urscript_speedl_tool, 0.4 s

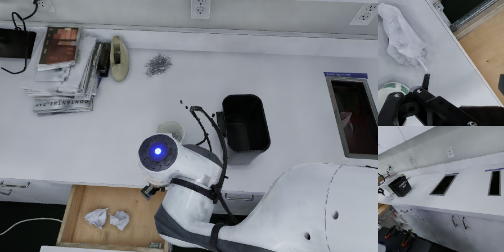R -76 739 191, -6 99 11, -64 5 -77, 88. Camera 792, 0 89 45, 100 0 0

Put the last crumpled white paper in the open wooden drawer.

speedl(in_tool([0.036, -0.084, -0.037, 0.03, 0.10, -0.57]), a=5)
rq_move(1)
